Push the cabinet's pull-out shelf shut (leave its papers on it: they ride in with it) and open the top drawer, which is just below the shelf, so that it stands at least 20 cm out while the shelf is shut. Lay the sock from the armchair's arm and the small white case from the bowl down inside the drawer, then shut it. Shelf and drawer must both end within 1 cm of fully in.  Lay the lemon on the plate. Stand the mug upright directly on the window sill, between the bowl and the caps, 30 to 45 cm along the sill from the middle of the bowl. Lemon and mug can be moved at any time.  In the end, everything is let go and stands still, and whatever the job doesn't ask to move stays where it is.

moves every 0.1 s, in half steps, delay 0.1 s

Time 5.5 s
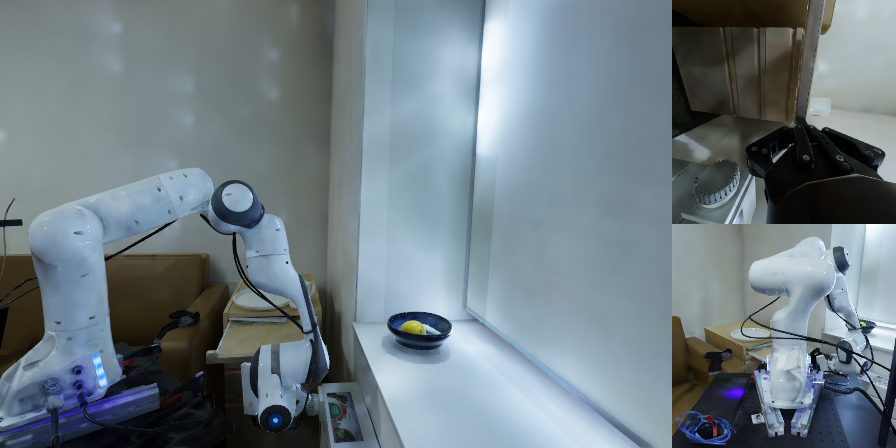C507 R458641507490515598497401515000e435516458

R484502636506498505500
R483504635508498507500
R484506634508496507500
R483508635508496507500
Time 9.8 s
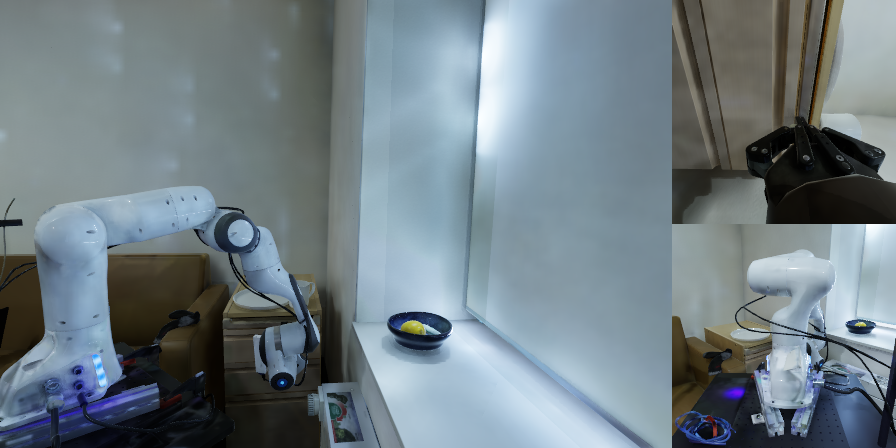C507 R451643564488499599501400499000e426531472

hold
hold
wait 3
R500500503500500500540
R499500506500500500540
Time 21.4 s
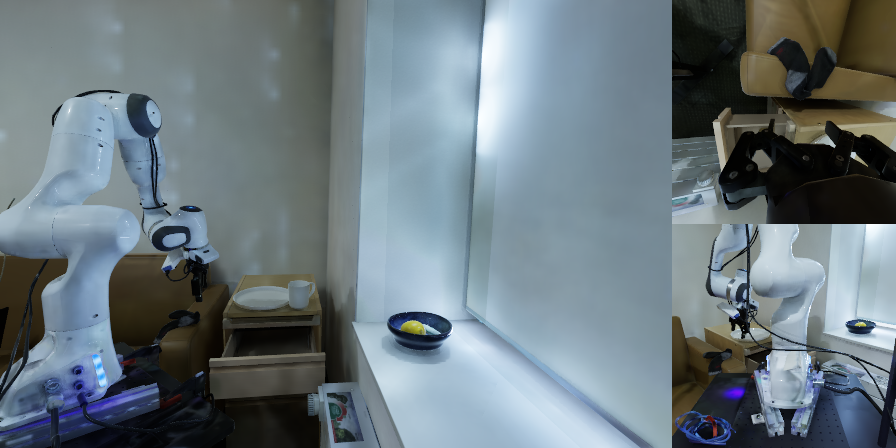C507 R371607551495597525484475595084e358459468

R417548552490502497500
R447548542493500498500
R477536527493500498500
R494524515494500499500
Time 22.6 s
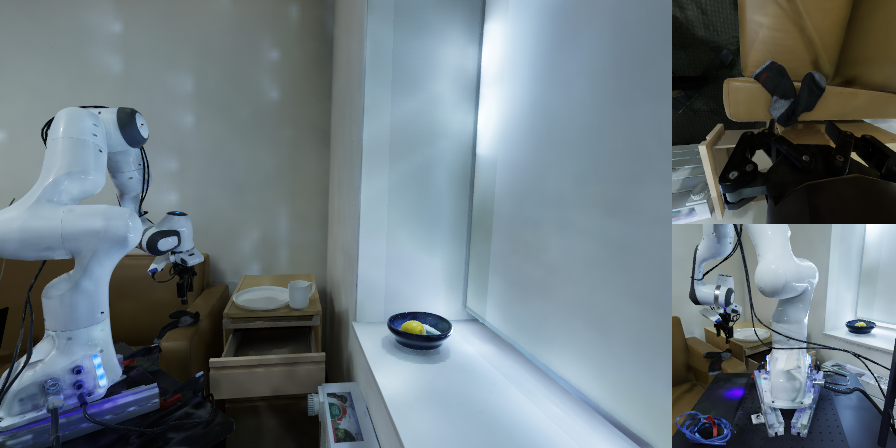C507 R358614559496598521484479596084e347465474

hold
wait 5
R499516496500502500500
R500532493500504500500
R499556488500508500500
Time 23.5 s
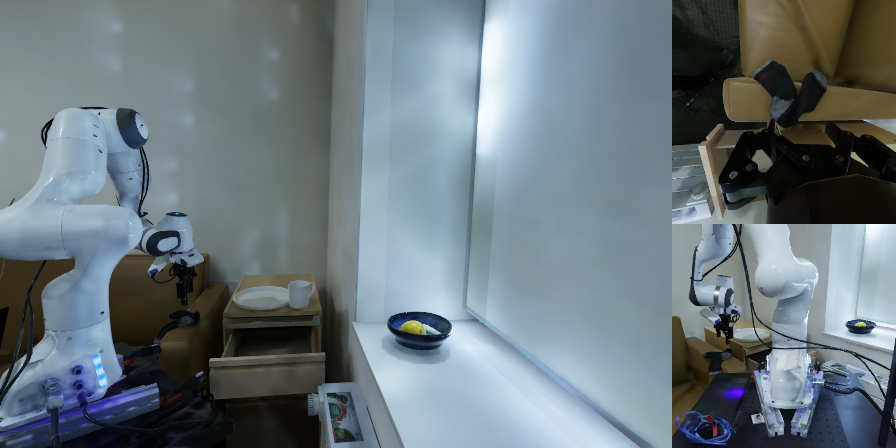C507 R359615558497598520484480597084e347467475

R499576488500510500500
R502580496502508499500
R506578501503504498500
R508566507
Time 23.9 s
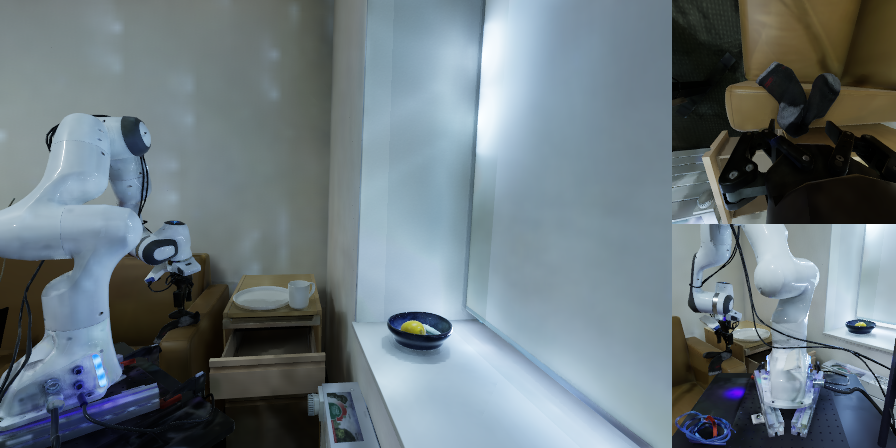C507 R357623555497598518488482598084e346471479

R507554510
R508540511
R508530511
R507524510
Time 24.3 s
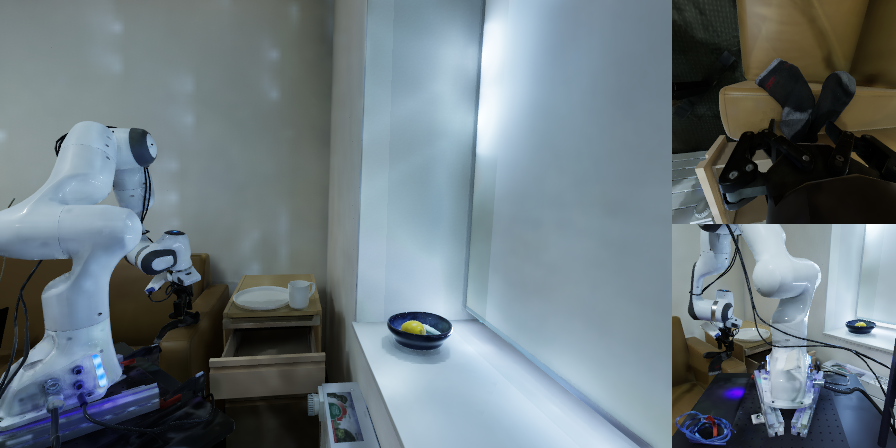C507 R358632555498598518489482598084e347477484

R506522508
R505522506
R505524506e526520518
R506518505e525516517
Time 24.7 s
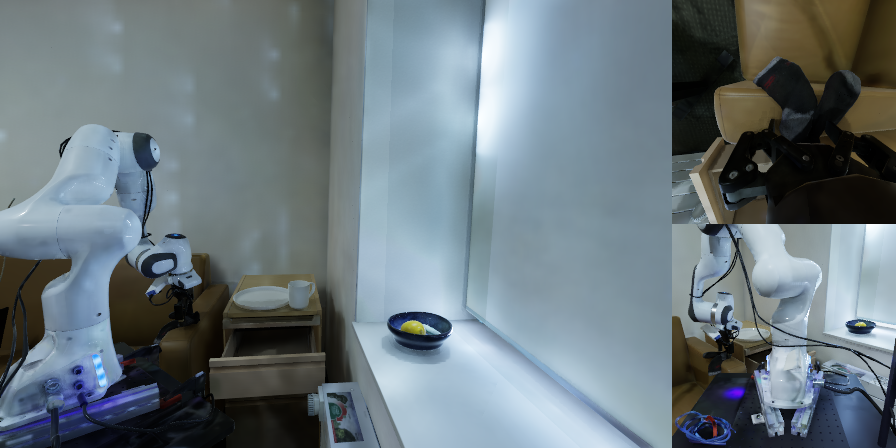C507 R357634556497598518489481598084e348479486

R508514504
R508508504
R505504504
R505504504
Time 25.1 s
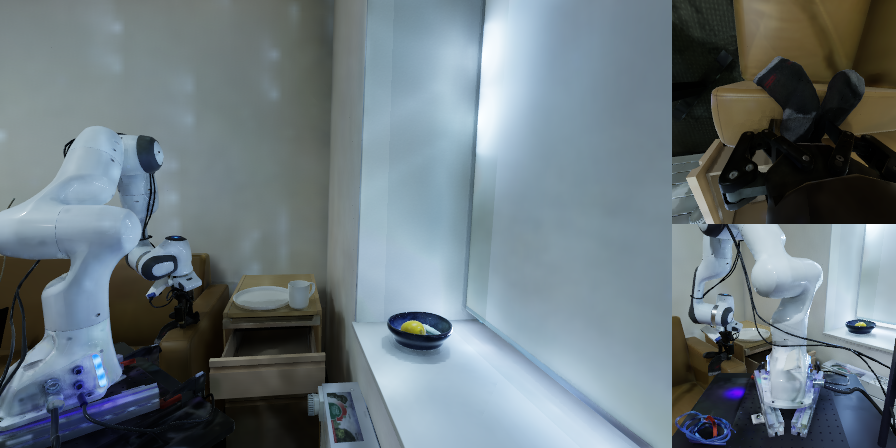C507 R358636556497598519489481598084e350480487

R505504504
R507504502
R506504501
R504504499
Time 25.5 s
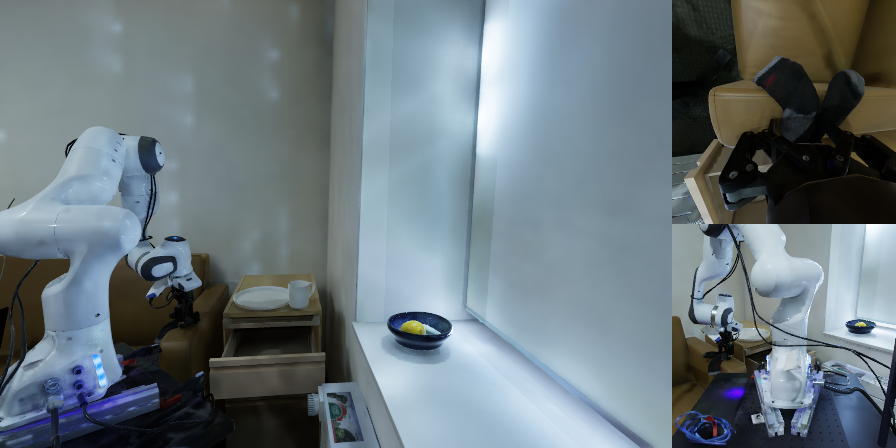C507 R358636557498598520489480597084e351480487

hold
hold
hold
hold
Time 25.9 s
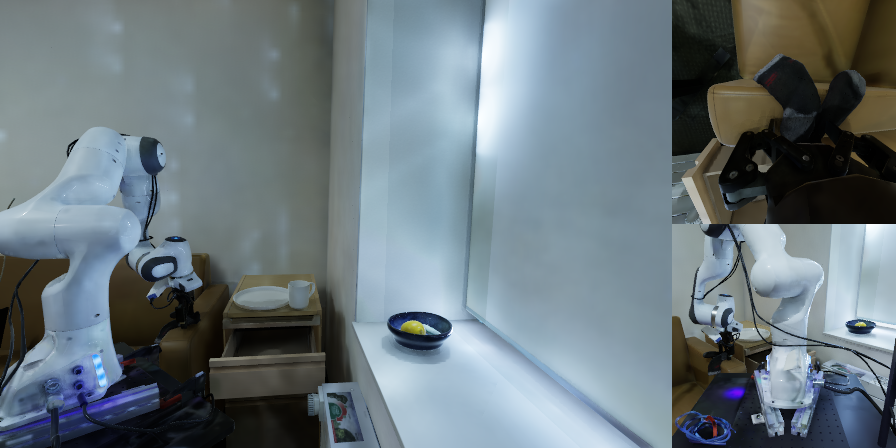C507 R358636557498598520488479597084e351480488

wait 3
R500500497500502500460
R500500497500502500460
R500502497500502500460
R500506487497502502460
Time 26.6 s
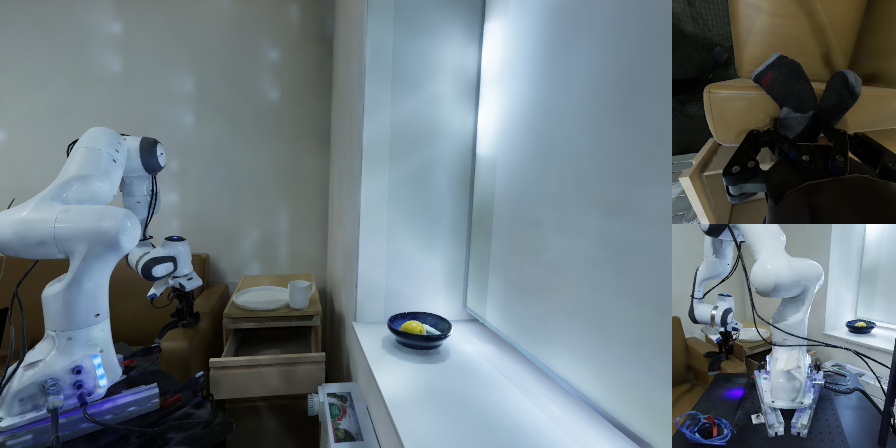C507 R358635559498597523488477597064e351480488

R500512483495502504460
R500512483494502502460
R497512482494500502460
R497512482494500502460
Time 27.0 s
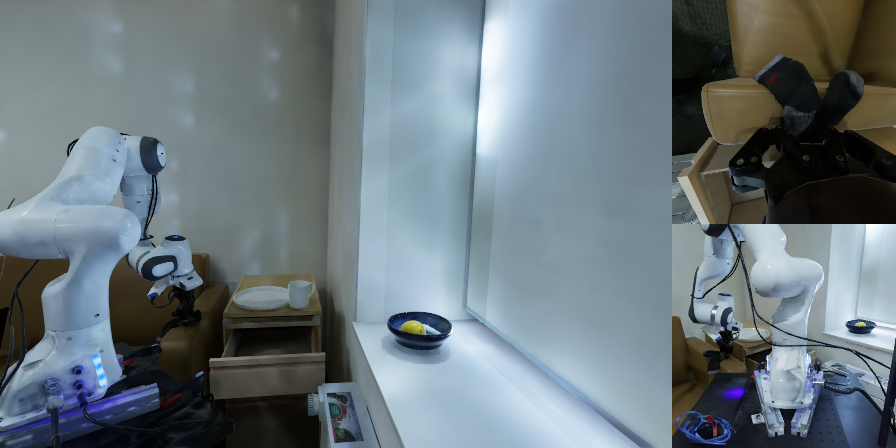C507 R359635559498597523488477597054e352480487

R497512482494500502460
R497512482
R497512482
R497512482
R497512482
R497512482
R497512482
R497512482
R497512482
R497512482
R497512482
R497512482
R497512482
R497512482
R497512482
R497506482
R497500482
R497496482
R497490482
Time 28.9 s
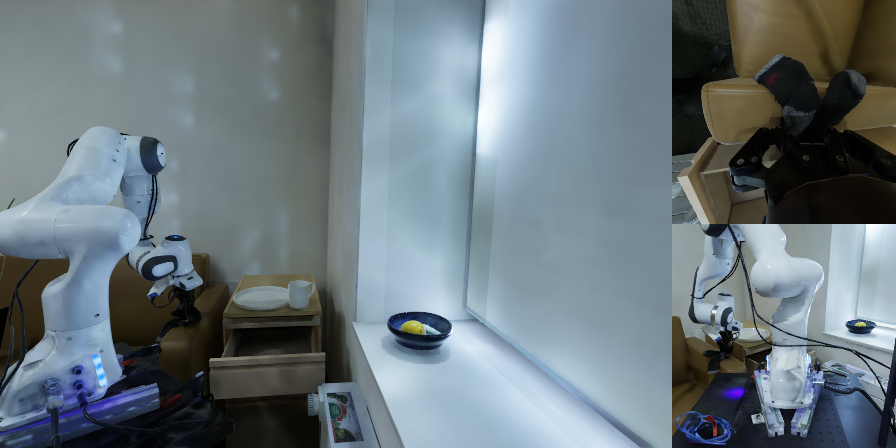C507 R359635559498597523488477597053e351480487

R496484481
R496478481
R494470482
R494462482
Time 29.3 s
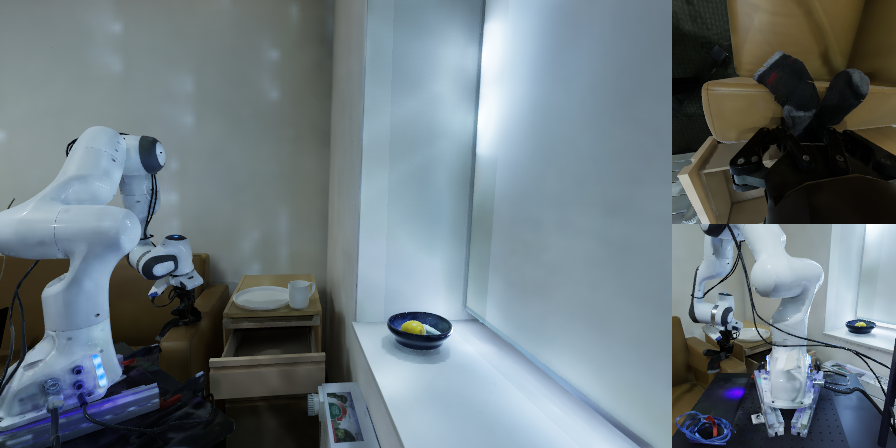C507 R359634559499598522488478597051e351479487

R493432480
R491406482
R490378480
R486360478496504505490
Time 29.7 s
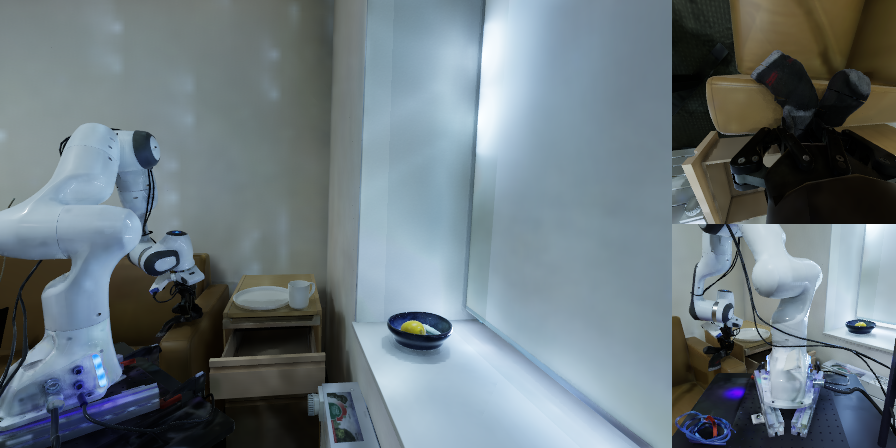C507 R361627560500598522486479597049e348475482

R493354463496504505490
R500358450495506506490
R526372424489506506490
R547386405485506506490
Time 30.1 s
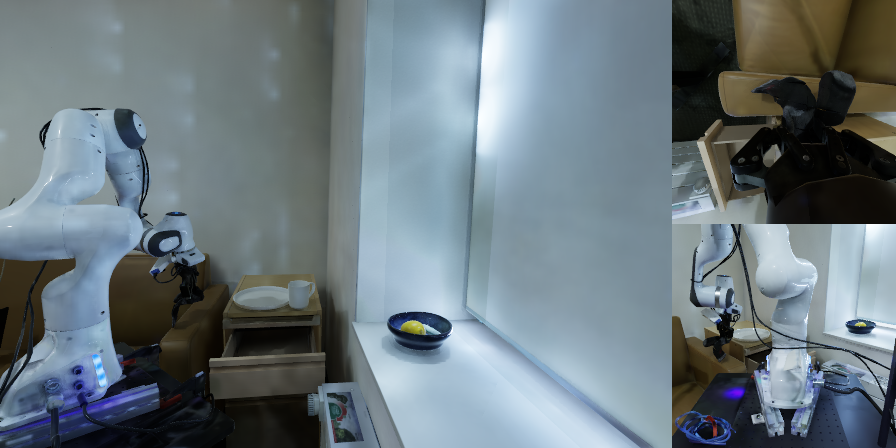C507 R363611560501598522486478597049e346465473

R576410384482506506490
R595430373480506507490
R611456381482506509490
R619476395484506509490
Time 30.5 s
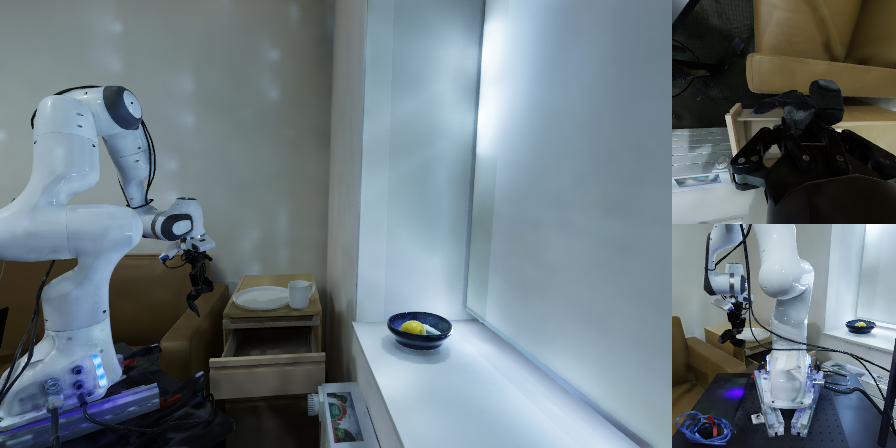C507 R381600546503599514487487598049e353456462

R624500426490502510490
R633516451492500509490
R633536474494500509490
R628554495496500508490
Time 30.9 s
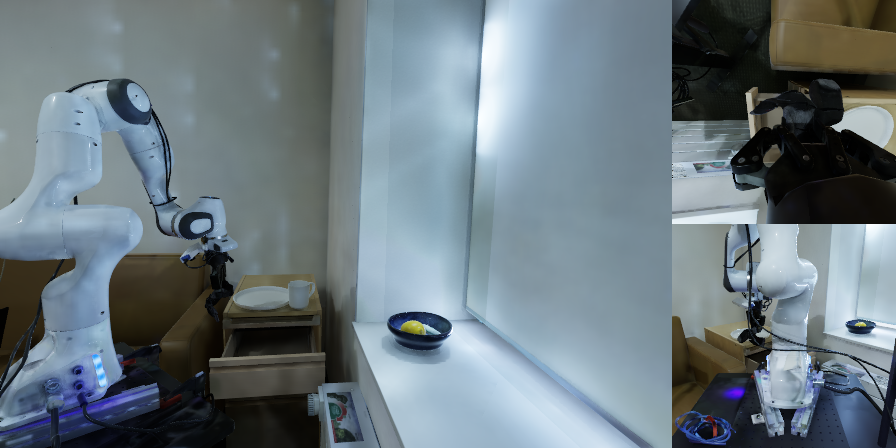C507 R404602536502600509489491599048e361455463

R606576509498500507490
R586592516499500506490
R559608519
R544618522
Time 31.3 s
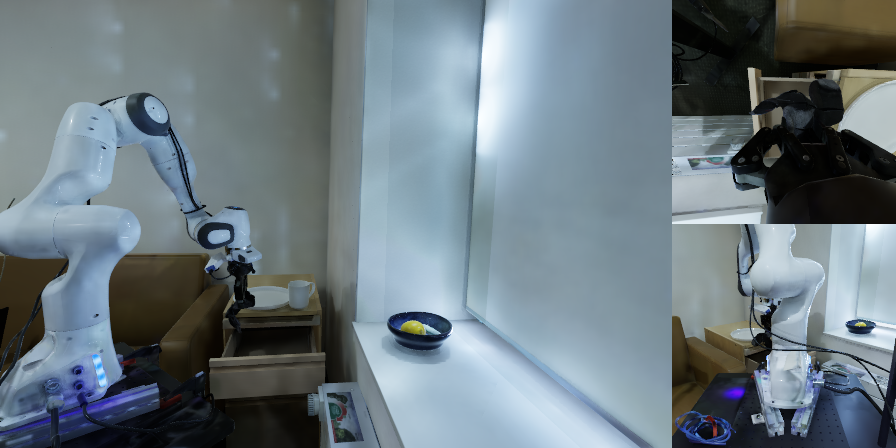C507 R420613535500600508489492599048e369463473

R535620524
R532620523
R531612525
R531602525
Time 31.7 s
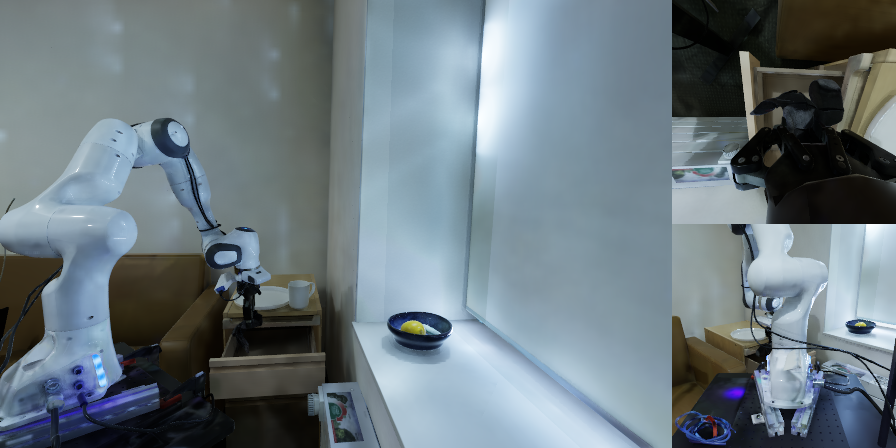C507 R425632535499600507488493599048e375476484

R529592526
R530586527
R530584527e550576527
R531584525e549578523
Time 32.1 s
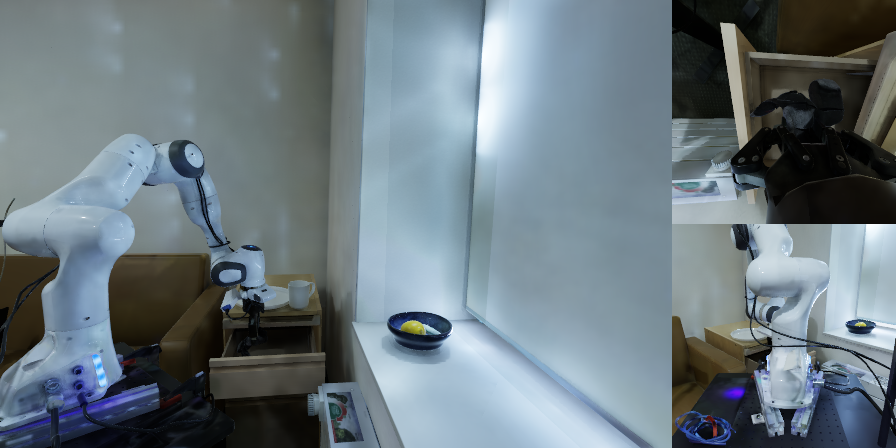C507 R429647536499600507488493599048e382489491

R528574524
R527564523
R524550522
R521540525
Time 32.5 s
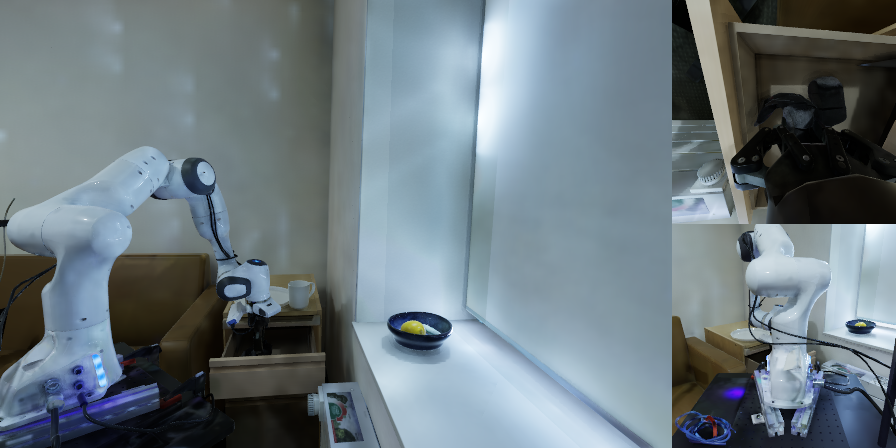C507 R433658536499600507489493599048e388498493

R519534523
R518534521
R516534518
R514538515
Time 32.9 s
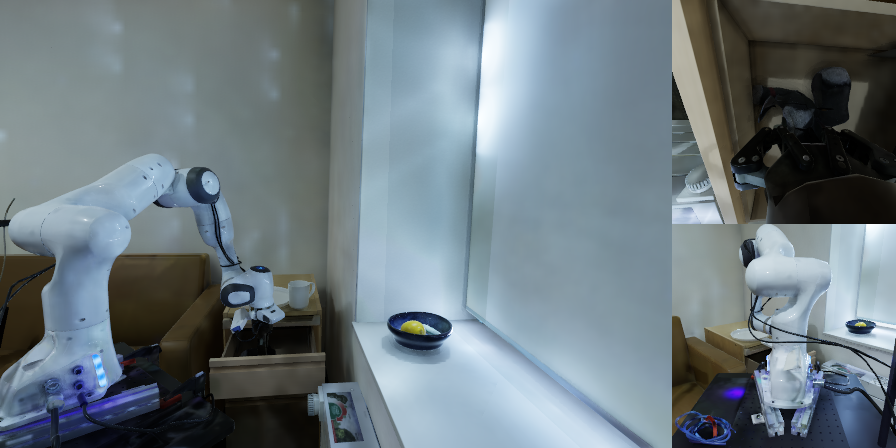C507 R436663537499600508489492599047e390504494

R507530512
R503522510
R496514508
R495508506
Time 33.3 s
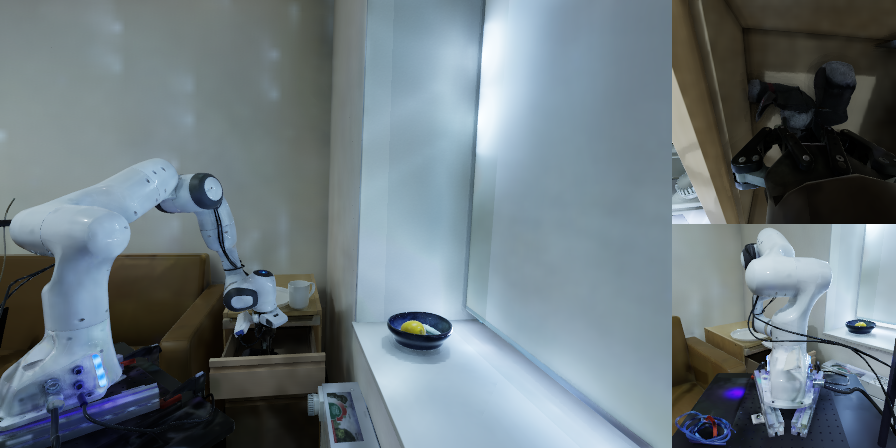C507 R438666538499600508489492599046e392507494

R492506506
R494504505500500500460
R494504505500500500460
R494504505500500500460
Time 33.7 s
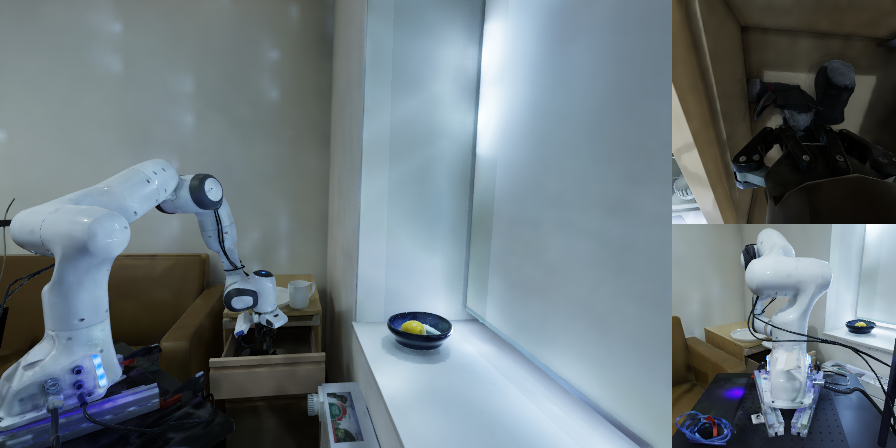C507 R438667538499600509489491599043e392508495

R494504505
R494504505
R492504503
R492504503
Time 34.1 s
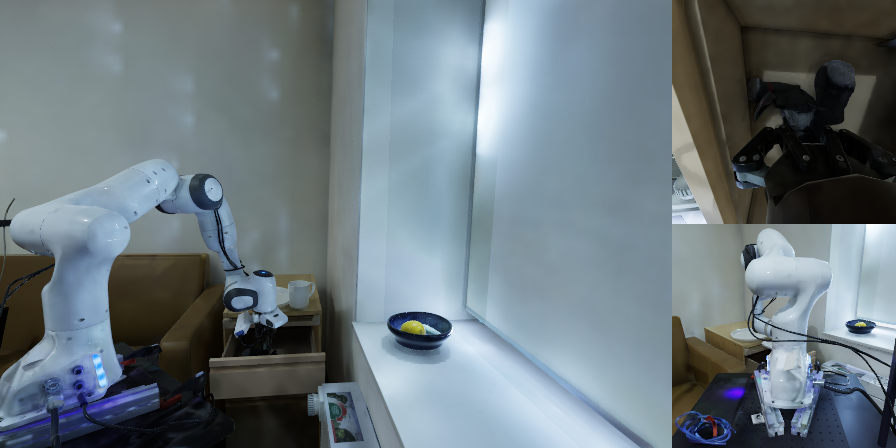C507 R438666539499600509489491599043e392508495

R492504503
R492504503
R492506503
R493502500498500501540
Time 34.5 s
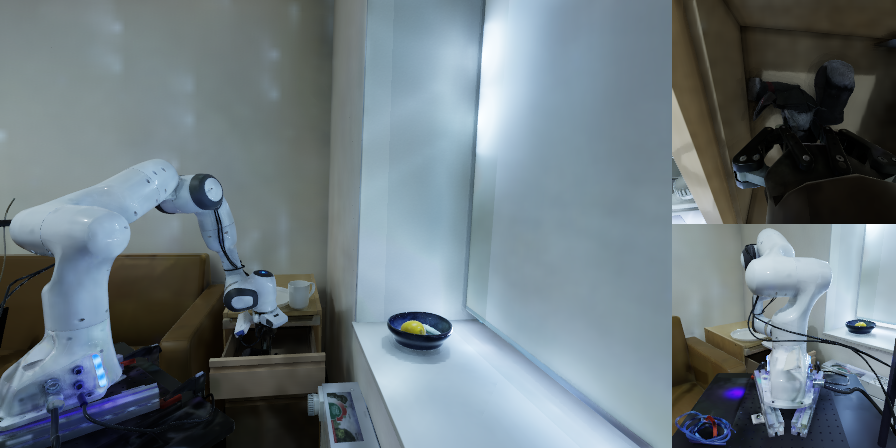C507 R438666539500600509489491599042e392508495

R493500500498500501540
R493478500498500501540
R493454500498500501535
R492410503500500500526
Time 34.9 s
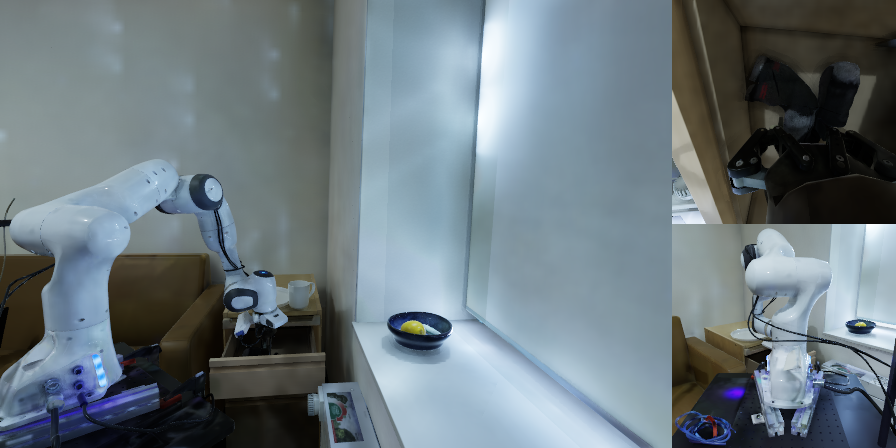C507 R438667539500600509489491599066e391506494

R491368502498500501518
R489332498500500503509
R480312493
R475308486498504507500
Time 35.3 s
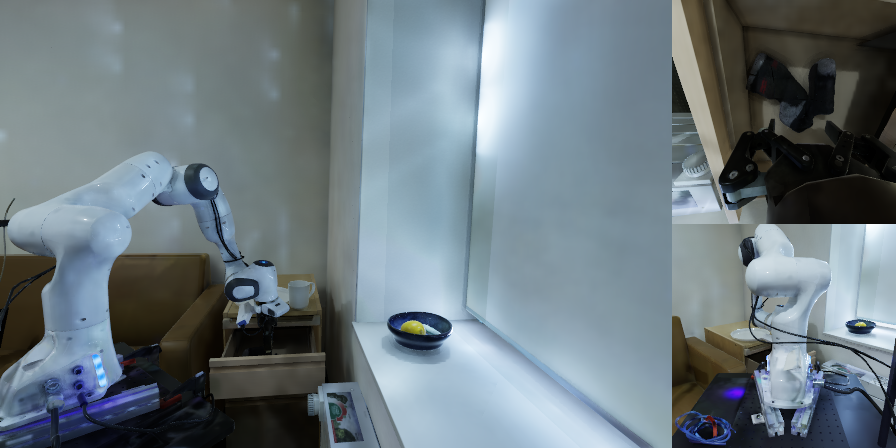C507 R440655541502599510487490599084e388499493

R471310477496504508500
R478316467495504506500
R485322459495502506500
R510336440495500506500
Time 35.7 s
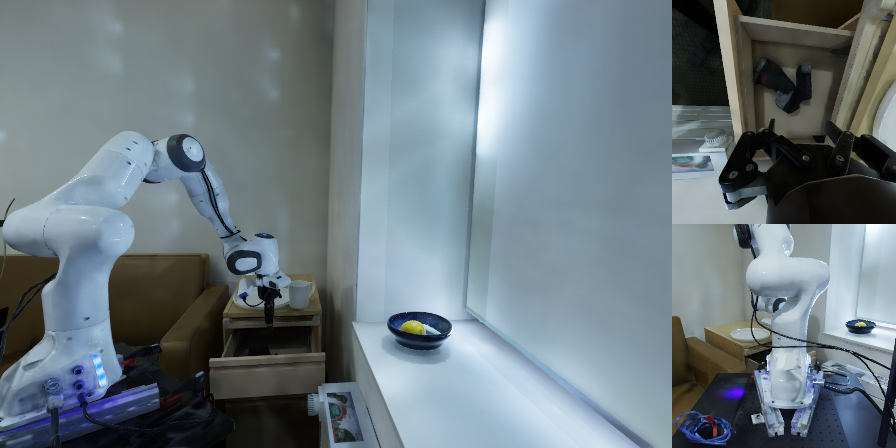C507 R442628542502600510485491598084e382480485

R531348425495498506500
R563372404495494506500
R583390391495492506500
R595406387495486506500
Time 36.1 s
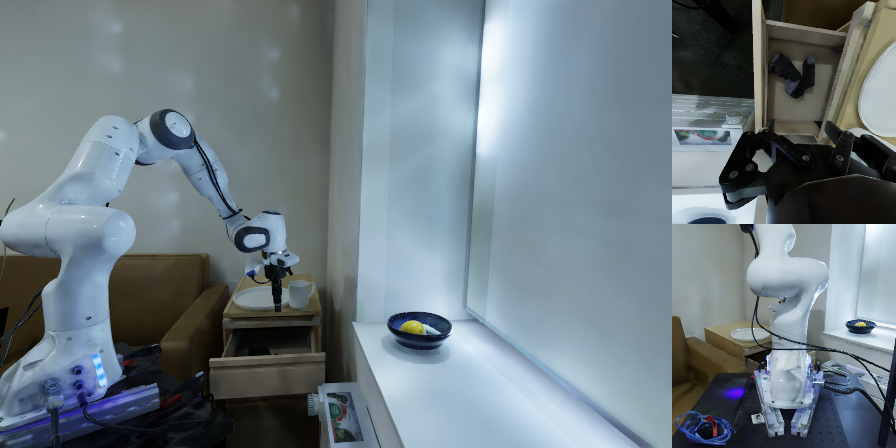C507 R454610532503600507482493598084e382469476

R603416387495484506500
R607420389496482508500
R610420396496482508500e550468436
R613418404498482507500
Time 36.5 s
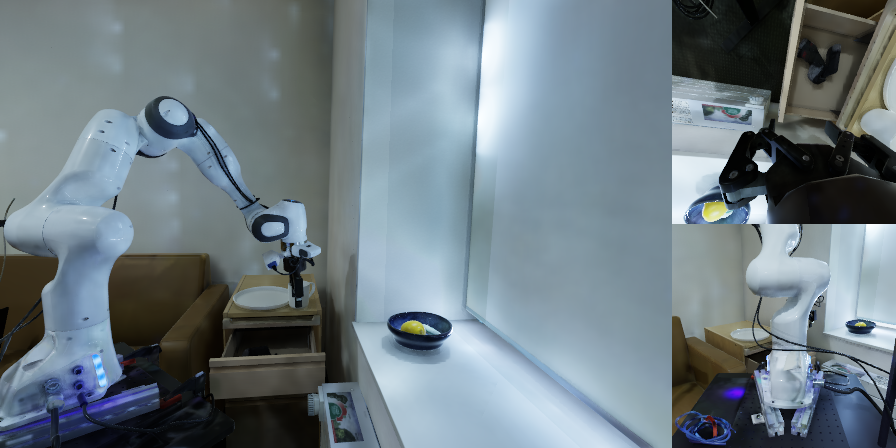C507 R473601515502600504474497597084e389465469

R615416407496482505500
R615416407498480504500
R617418409496480505500
R621424408496482505500
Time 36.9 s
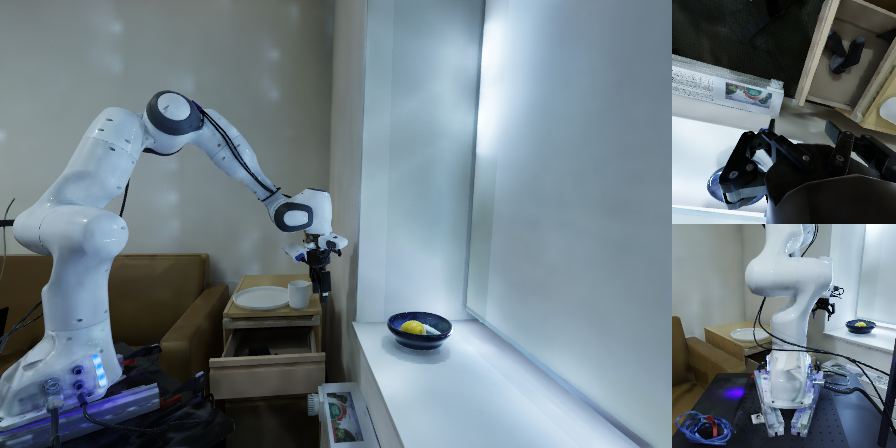C507 R493591500502600503465498594084e397464463

R628432410495482504500
R640452414494484502500
R648470418494486502500
R654494428492490503500
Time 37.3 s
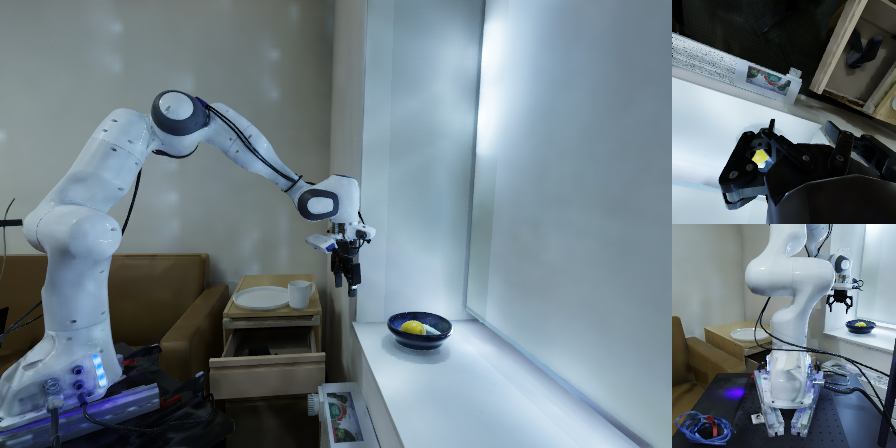C507 R514582485502600502458499591084e407468459

R656512439495494504500
R645522457498496504500
R633526468
R605520484
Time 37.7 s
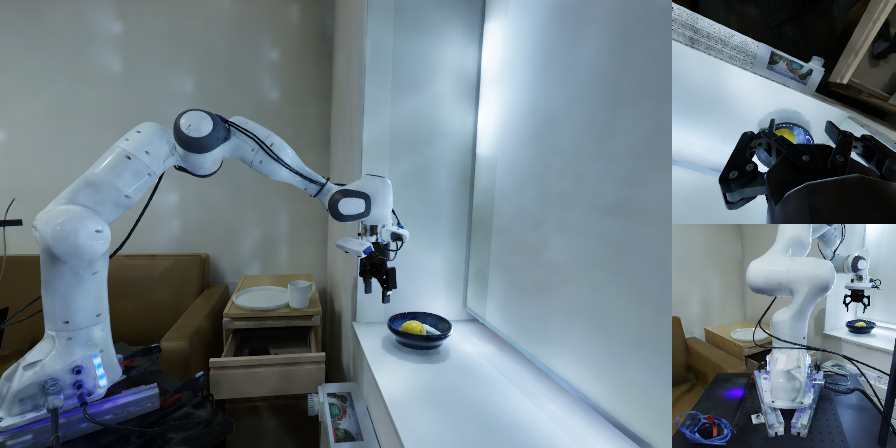C507 R535585474501600500456501590084e420480458

R584510495
R552498506
R530488513
R512480516
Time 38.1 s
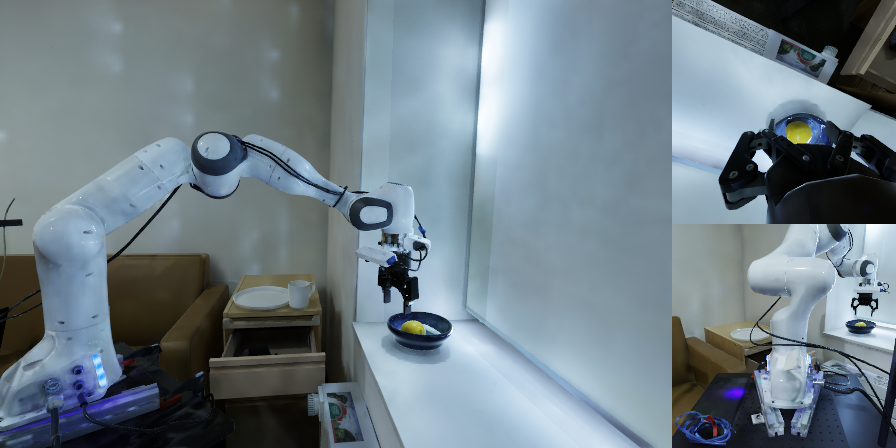C507 R545590471501600499455501589084e428490456

R504478515
R501476512
R499478508
R498482504
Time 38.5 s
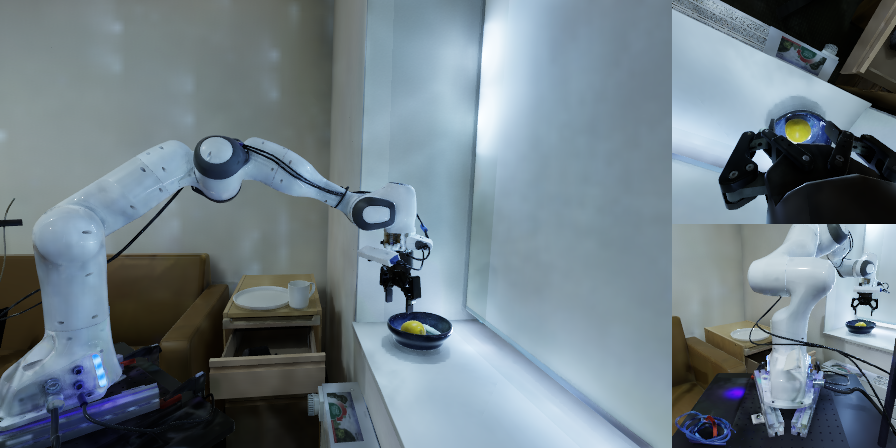C507 R546588473501600500454501589084e430492456

R498488501
R497494500
R497498500
hold
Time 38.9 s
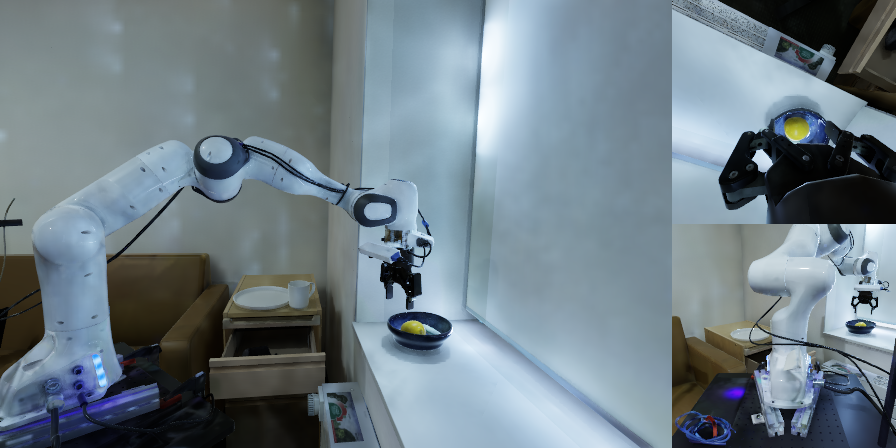C507 R546587473500600500454500589084e430492455

hold
hold
R510510510502500496500
R521522519504498489500
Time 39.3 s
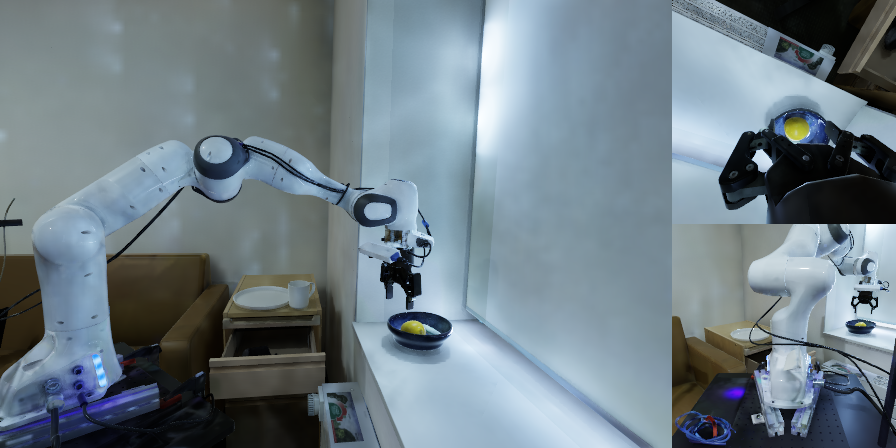C507 R546587473500600501455499589084e430493455

R541542532507494482500
R558558542509490476500
R560572540509488476500
R562576536511486477500
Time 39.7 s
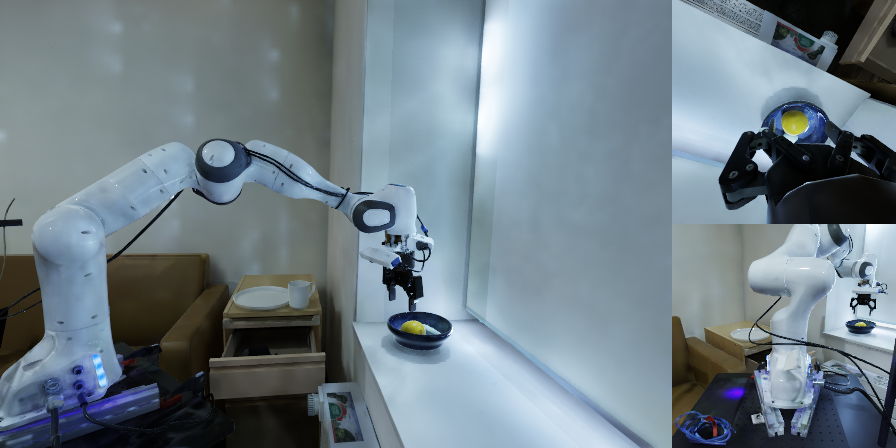C507 R550592479508600505454499589084e431496456

R555572527509488481500
R550566520505488484500
R542564513503490488500
R537562513503492490500
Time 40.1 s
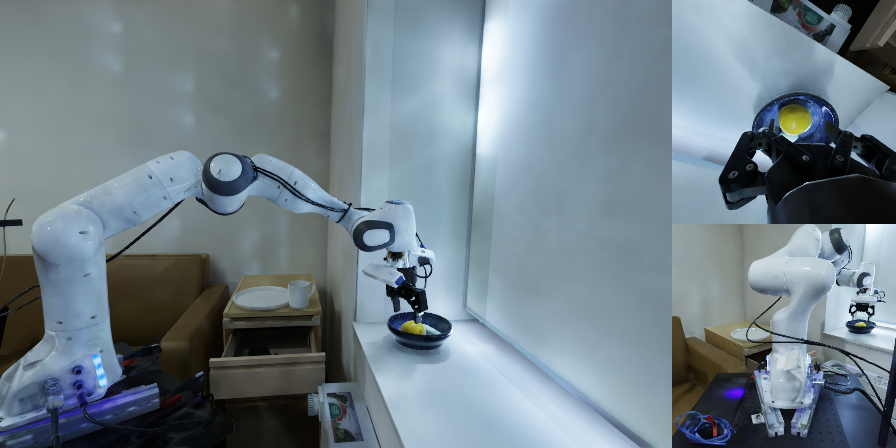C507 R555602482513599508452499588084e433503456

R533558511501492492500
R532554509501494492500
R528538507501494492500
R524524505501494492500
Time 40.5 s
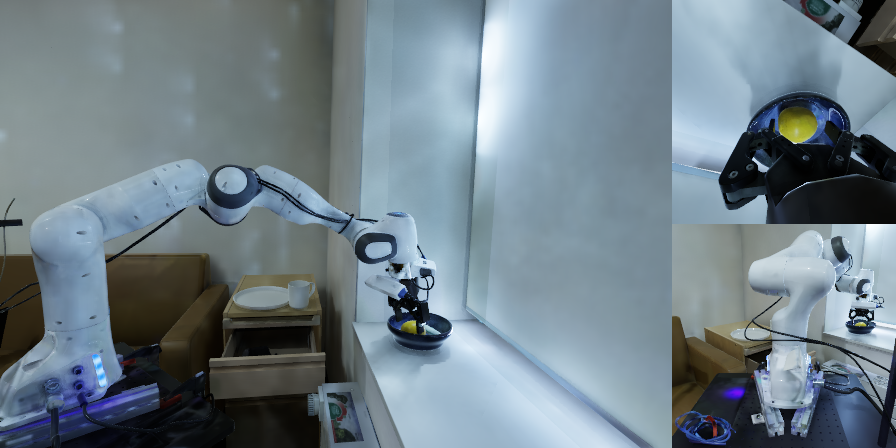C507 R557610483513599509451499587084e435509456

R521512505500494493500
R518506504501494494500
R515504504501494494500
R514506502501496494500
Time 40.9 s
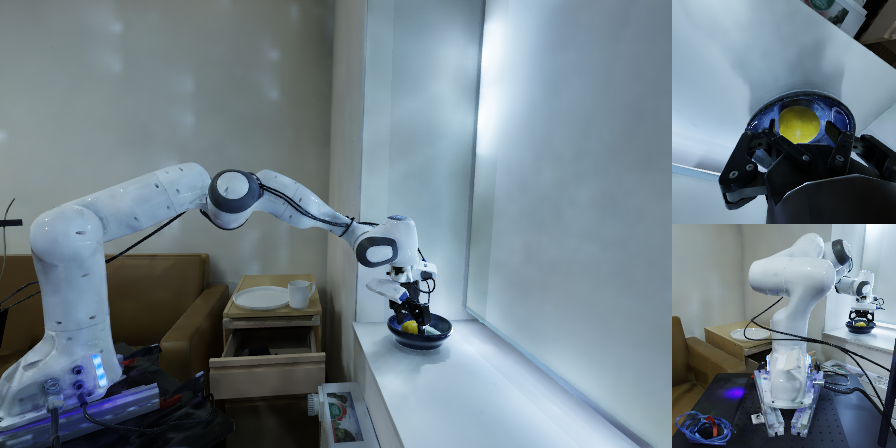C507 R558611483514599509451499587084e436511456

R511508502501496494500
R508506501
R504504502
hold
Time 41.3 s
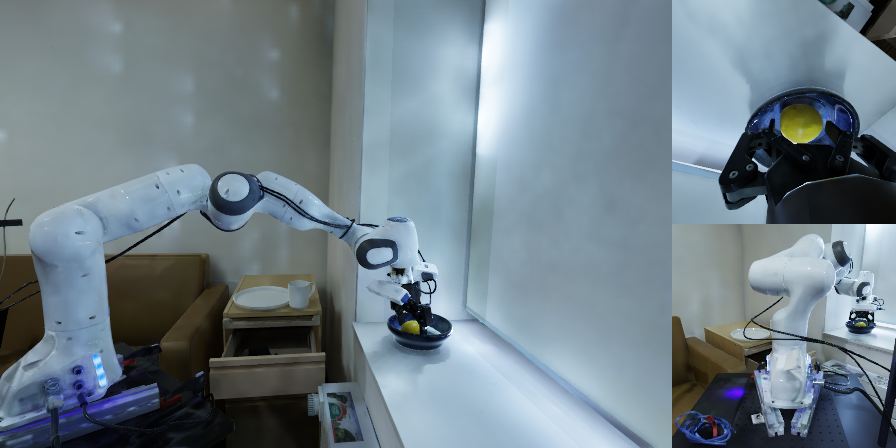C507 R559611483516598509450500586084e436512455

hold
hold
hold
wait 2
R499498498498500501460
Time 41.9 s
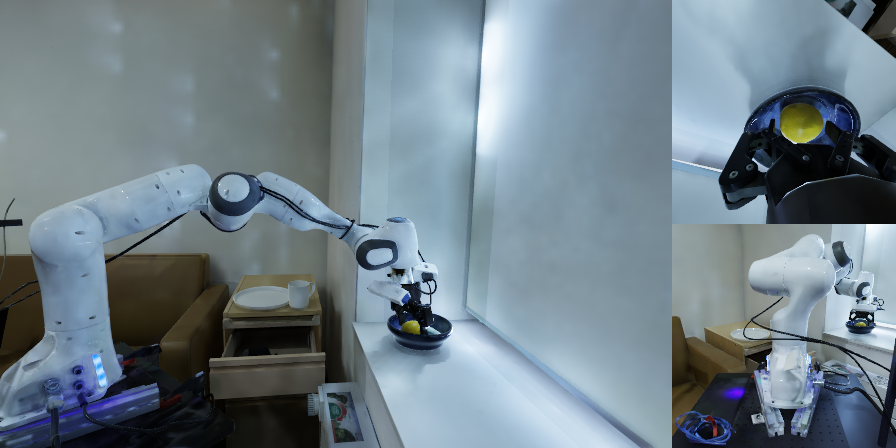C507 R560611484517598510449500586084e436512455

R499500498498500501460
R499500498498500501460
R498500497498500501460
R495502496500500503460
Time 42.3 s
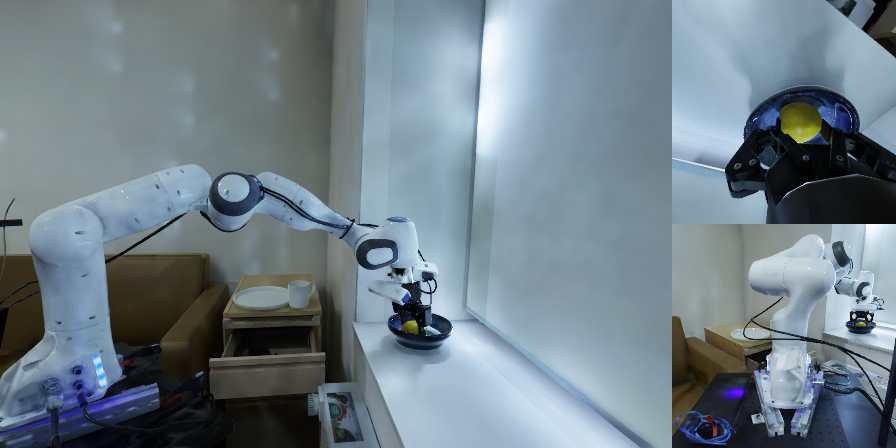C507 R560611484517598510449500586065e436512455

R495502496500500503460
R495502496500500503460
R495502496
R495502496
R495502496
R495502496
R496502498
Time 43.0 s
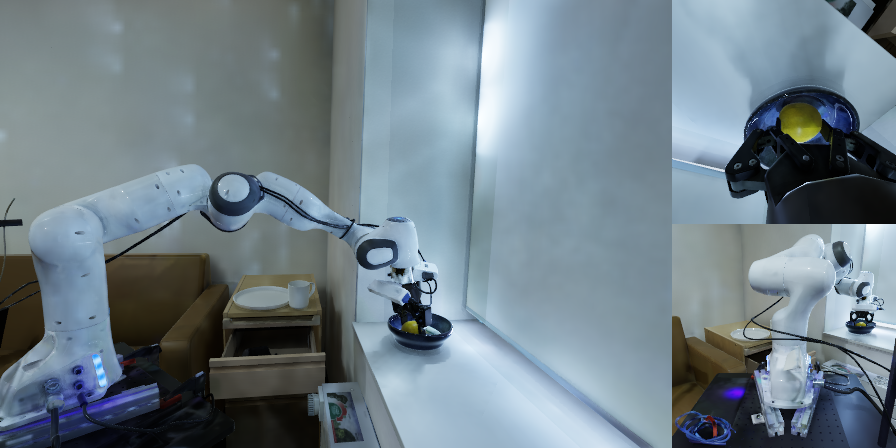C507 R560611484517598510449500586065e436512455

R496502498
hold
hold
hold
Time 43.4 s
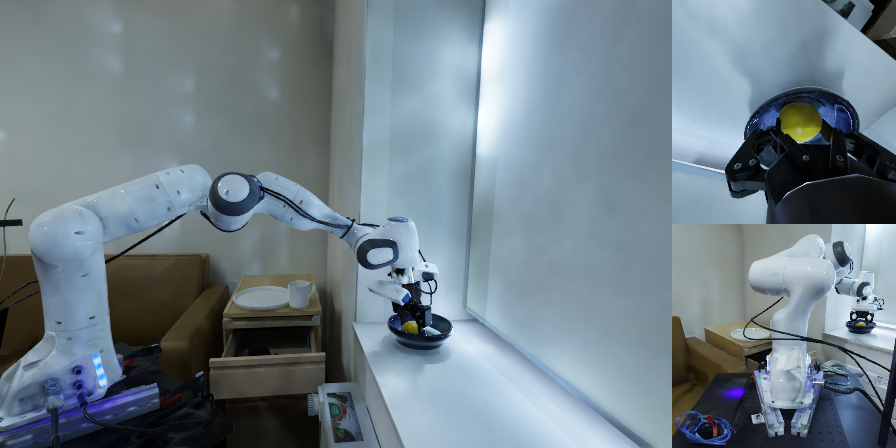C507 R559611484516598510449500586065e436512455

hold
R496480498
R493458498
R488420494
R486384491
R472360493
R455350496
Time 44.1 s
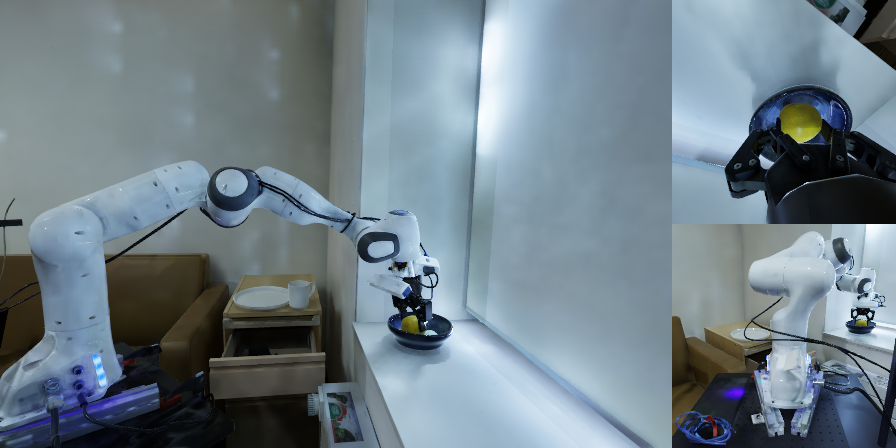C507 R559602483516598511449499586065e434505455

R419372505
R387398512
R349432518
R323454524
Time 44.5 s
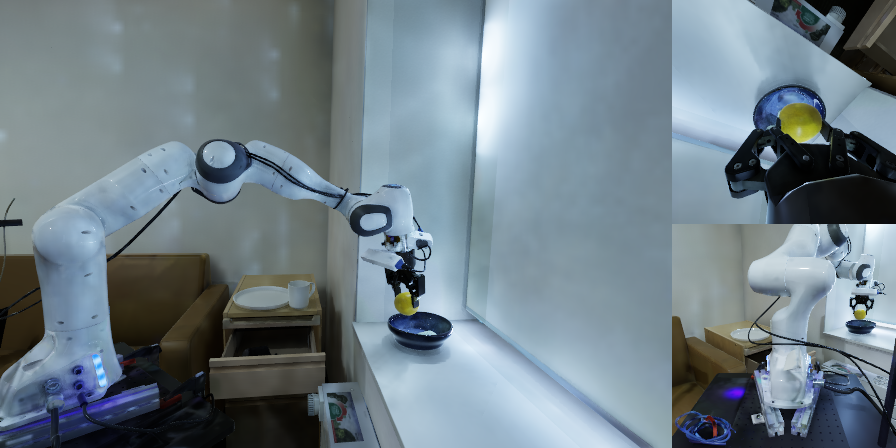C507 R550587485514598510449498586065e426489458

R306466524
R298470523
R295468520501502494490
R298464520501504494490
